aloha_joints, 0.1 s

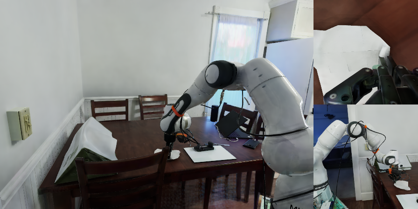R joints -36 45 9 -100 -11 148 -33, 594 -322 34, 6 -5 -100, -22 97 -6, 8. Camera 90 568 598, 55 -81 -22, -82 -57 2
[-0.634, 0.780, 0.151, -1.741, -0.196, 2.591, -0.573, 0.09]

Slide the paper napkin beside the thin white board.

[-0.650, 0.741, 0.174, -1.829, -0.185, 2.568, -0.600, 0.01]
